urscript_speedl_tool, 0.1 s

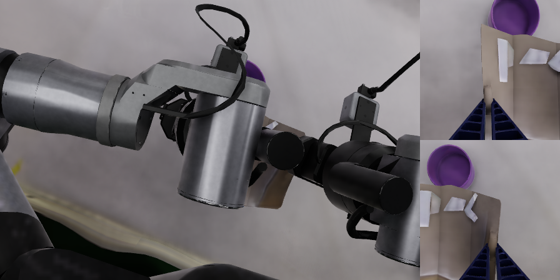R 372 675 86, 7 95 30, 94 3 -33, 9. L 226 705 132, 24 94 24, 94 -16 -30, 9. Camera 840, 32 94 15, 95 -32 0

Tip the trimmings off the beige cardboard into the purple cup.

speedl(in_tool([0.061, -0.037, -0.020, 0.12, -0.14, 0.07]), a=5) # right
rq_move(255) # right
speedl(in_tool([0.049, 0.041, -0.001, -0.22, -0.09, -0.11]), a=5) # left
rq_move(255) # left
